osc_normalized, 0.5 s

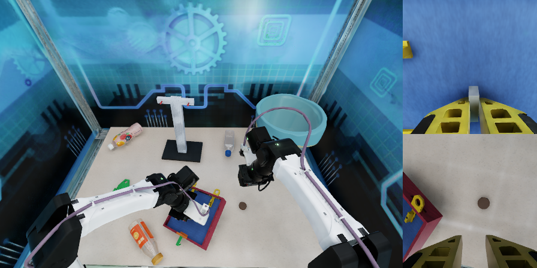R 310 -208 202, 22 14 -97, 21 -97 -10, 19. L 246 -12 86, 6 -35 -94, -88 42 -21, 8. Camera -42 -63 807, 69 3 -72, 2 -100 -1

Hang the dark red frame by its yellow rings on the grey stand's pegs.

[-0.064, 0.084, 0.125, 0.364, -0.185, 0.325, 0.44, -0.112, -0.017, 0.143, -0.412, -0.105, -0.227, 1.00]
